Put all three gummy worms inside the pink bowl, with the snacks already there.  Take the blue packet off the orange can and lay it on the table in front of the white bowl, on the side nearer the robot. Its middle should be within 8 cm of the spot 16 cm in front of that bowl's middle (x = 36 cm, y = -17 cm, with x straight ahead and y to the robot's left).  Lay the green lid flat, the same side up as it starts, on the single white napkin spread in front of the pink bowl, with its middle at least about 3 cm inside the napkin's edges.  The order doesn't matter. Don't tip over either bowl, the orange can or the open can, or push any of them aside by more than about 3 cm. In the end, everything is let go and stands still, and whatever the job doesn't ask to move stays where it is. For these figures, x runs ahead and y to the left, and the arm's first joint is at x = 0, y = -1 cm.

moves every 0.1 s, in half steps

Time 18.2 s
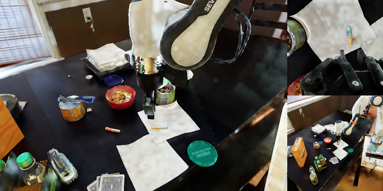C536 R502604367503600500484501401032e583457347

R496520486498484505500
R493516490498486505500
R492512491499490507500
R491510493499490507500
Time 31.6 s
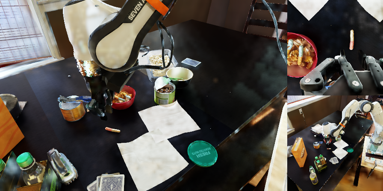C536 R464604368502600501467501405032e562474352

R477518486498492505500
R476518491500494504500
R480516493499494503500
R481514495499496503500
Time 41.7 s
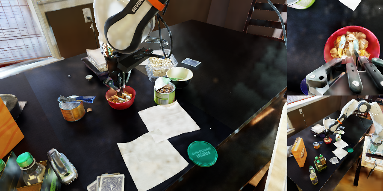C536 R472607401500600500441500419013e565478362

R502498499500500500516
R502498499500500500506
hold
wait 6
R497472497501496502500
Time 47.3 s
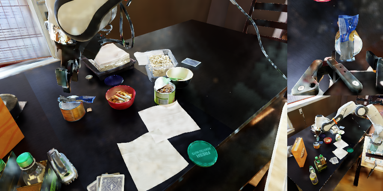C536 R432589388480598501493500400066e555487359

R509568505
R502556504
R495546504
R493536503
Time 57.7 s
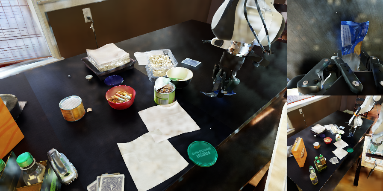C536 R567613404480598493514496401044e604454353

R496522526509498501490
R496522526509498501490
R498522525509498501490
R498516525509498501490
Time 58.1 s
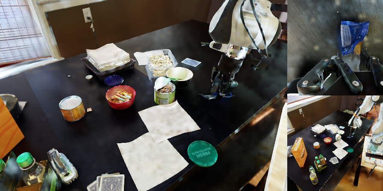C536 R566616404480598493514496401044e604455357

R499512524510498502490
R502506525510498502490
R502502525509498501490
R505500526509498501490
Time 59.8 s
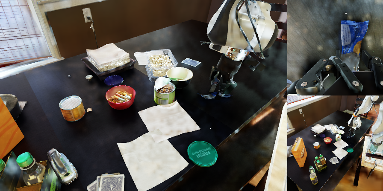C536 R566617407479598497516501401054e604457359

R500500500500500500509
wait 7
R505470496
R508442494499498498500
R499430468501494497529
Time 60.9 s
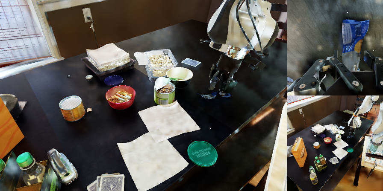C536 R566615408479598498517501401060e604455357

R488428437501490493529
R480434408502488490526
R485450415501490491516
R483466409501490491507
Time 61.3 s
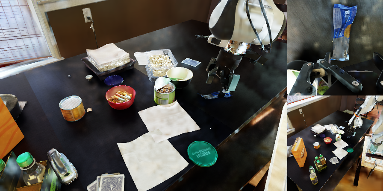C536 R562608400481598498523503403088e603451346

R480480408501490491500
R475490402501490491500
R479492415501494491500
R478492418503494492500
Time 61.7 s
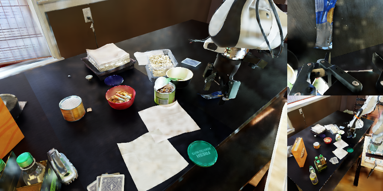C536 R557608388484599496530501405088e602449339

R476492419505492491500
R471494412507492491500
R477494425507494491500
R478494423507492491500
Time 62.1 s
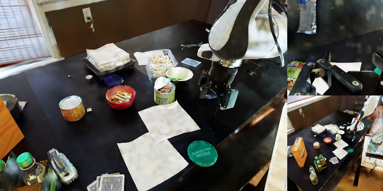C536 R551608376487599496535501407088e600449334

R478494423507492491500
R473496418507490491500
R481496430506492493500
R480496428508492492500
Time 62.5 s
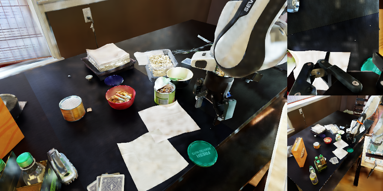C536 R545608365490599496541501409088e598448331

R479496426507492491500
R474496420507490491500
R480496433506492493500
R481498430506492493500
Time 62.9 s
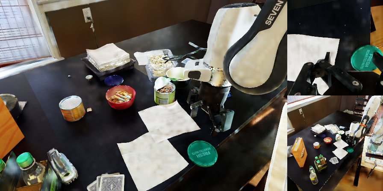C536 R540609354493600497547501412088e597448329

R478500429507492491500
R476502423507490491500
R481502430505494491500
R486516443501496493500
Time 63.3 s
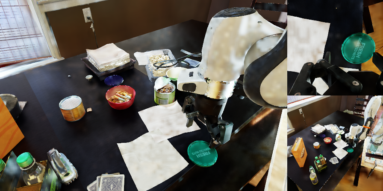C536 R535608344495600500553502415088e596449328

R488526457501498493500
R491532465499500492500
R492536471497502493500
R493534473496502495500
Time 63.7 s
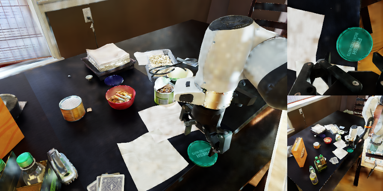C536 R534612339497600501556502417088e593450334

R492528477
R493524479498502496500
R494520481
R493520483501500497500
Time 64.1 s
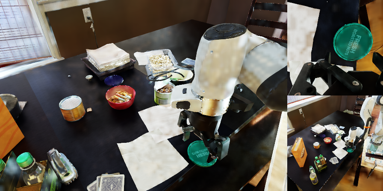C536 R533615337499600499556500417088e589452339

R496518485
R497514488
R499510492
R500506496
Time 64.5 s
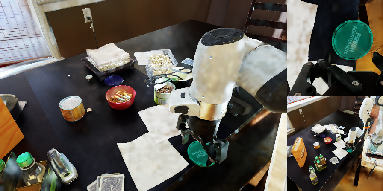C536 R532616336499600499557500418088e587453340

R501506497
R503504497
R503502497
hold
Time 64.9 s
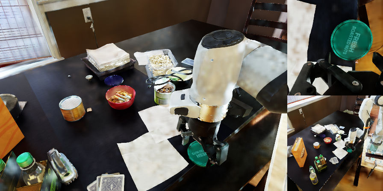C536 R532617335499600500556500417088e586454340

hold
hold
hold
R501508502
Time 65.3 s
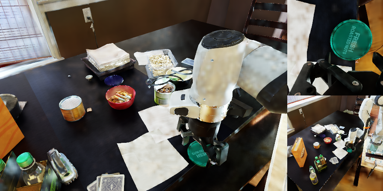C536 R532617335499600500556500417088e586454340

R501514502
R501520502
R499522498
R498524496
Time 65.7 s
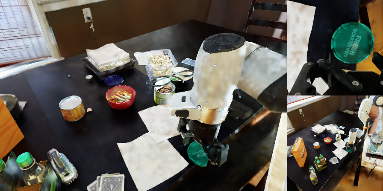C536 R533619336499600501556501417088e584455341

R497524497
R496520495
R496514495
R496508495
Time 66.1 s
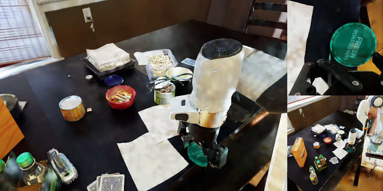C536 R533621336500600500556500417088e581457342

R497504497
R497502497
hold
hold
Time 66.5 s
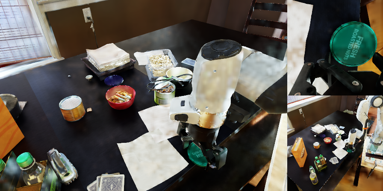C536 R533622335500600500556500417088e580457343

hold
hold
R500500500499500498460
R500500500500500500460
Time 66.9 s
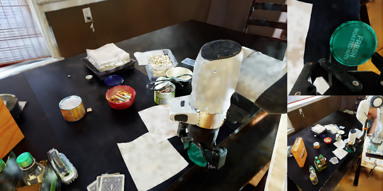C536 R532622335499600500556500417083e580457343

R500500500499500498460
R503502497499500498460
R504502498499500498460
R504502498499500498460
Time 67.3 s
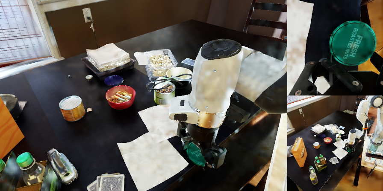C536 R532622335499600500556501417081e580457343

R504502498
R504502498
R504502500
R505502502
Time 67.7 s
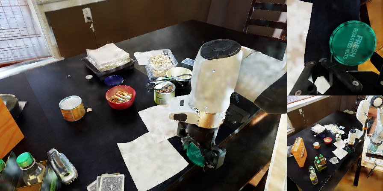C536 R532621335499600500555500417081e580457343

R505502502
R505502502
R505502502
R505502502
R504502500
R505502502
R505502502
R505502502
R505502502
R504502500
R504502500
R505502502
R505502502
R502474506
R501444508
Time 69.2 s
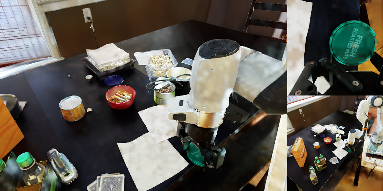C536 R531621334500600498555498417081e581457343

R486434532
R478430566507498501490
R475436593512498502490
R483454581512498502490
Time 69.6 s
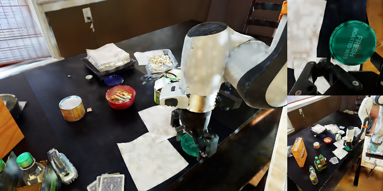C536 R527614340500600496555497417081e588454342

R474470581509498501490
R464484583507498501490
R454490591506498499490
R458496579
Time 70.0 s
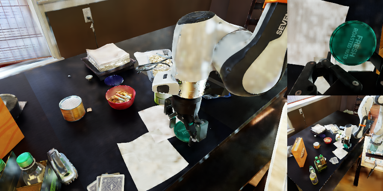C536 R523611350500600499555499417081e590454344

R455502582
R452508586
R450508591
R455508582
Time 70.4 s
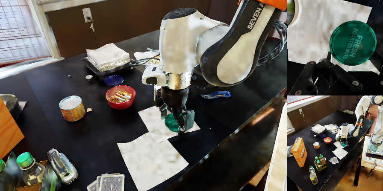C536 R516612360500600499555499417081e587456350

R462518569
R472526556
R478530546
R482530540
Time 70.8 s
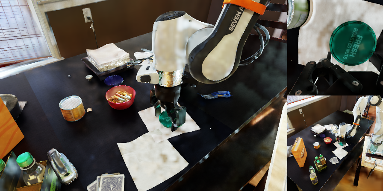C536 R513615366500600498556498417081e585460356

R482524534
R481518532506500499490
R482514529507500501490
R485512530507500501490
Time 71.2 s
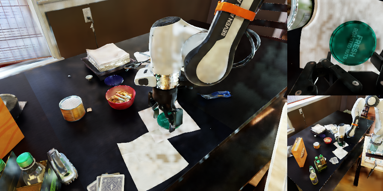C536 R511619368501600497556497417081e582464359

R485510530507500501490
R484508529507502501490
R487504525507502501490
R490500522507502501490
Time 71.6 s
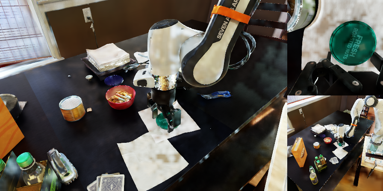C536 R510621370501600497556497418081e581465361

R491498519507502501490
R493496518507502501490
R493496518507502501490
R494496516507502501490
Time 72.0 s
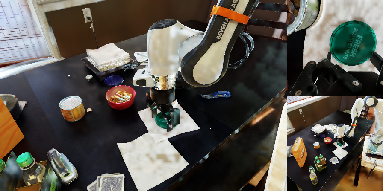C536 R510621371501600498556498417081e580465361

R496498511
R498498505
hold
hold
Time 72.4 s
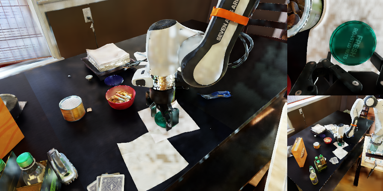C536 R509621372500600500556500417081e580465360

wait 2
R502496499
R504496498
R504498498
R504498498
R504498498
R504498498500500500514
